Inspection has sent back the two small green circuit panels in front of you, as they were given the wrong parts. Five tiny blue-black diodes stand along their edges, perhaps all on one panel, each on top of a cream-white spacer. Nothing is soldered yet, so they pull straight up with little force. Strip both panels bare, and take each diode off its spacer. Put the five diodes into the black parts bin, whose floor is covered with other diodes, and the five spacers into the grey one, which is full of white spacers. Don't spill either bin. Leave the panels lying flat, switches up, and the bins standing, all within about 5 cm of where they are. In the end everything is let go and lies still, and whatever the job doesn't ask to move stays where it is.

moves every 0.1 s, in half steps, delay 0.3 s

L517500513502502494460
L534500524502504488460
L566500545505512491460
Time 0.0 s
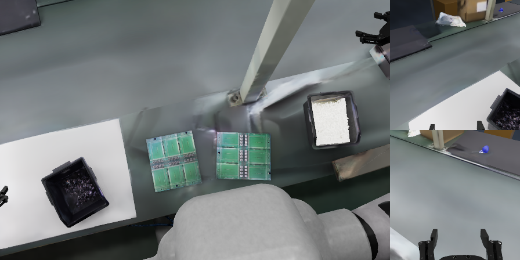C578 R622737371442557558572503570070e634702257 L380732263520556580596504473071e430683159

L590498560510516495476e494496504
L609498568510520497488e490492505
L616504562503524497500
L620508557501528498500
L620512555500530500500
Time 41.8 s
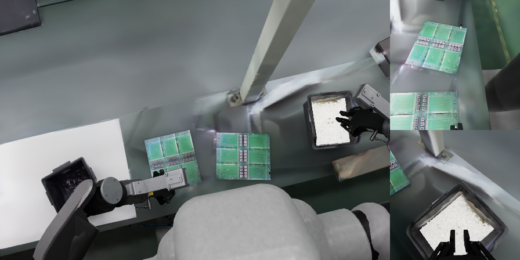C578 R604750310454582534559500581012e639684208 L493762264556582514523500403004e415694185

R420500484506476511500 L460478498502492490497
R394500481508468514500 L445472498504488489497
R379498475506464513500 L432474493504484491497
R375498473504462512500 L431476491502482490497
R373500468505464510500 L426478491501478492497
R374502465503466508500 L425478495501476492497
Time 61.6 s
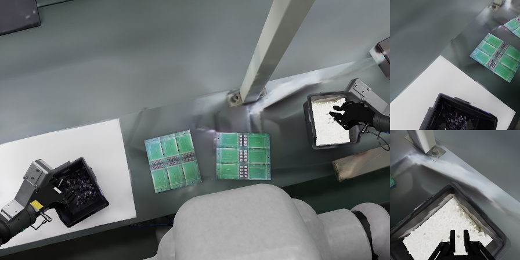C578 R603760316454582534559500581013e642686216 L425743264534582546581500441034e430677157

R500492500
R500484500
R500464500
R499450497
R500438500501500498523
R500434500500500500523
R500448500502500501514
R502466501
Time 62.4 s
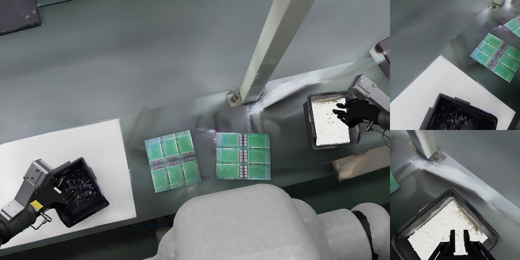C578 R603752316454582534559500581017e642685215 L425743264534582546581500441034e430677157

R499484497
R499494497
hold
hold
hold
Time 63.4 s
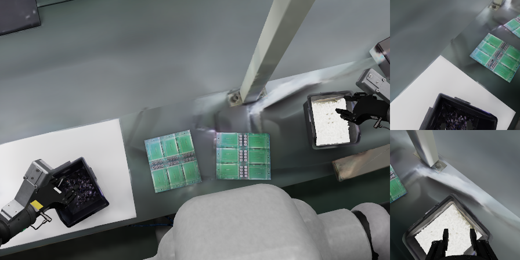C578 R603743316454582534559500581035e642684213 L425743264534582546581500441034e430677157

hold
hold
hold
hold
hold
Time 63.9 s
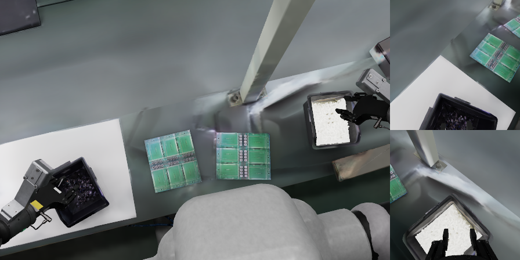C578 R603743316454582534559500581035e642684213 L425743264534582546581500441034e430677157

done
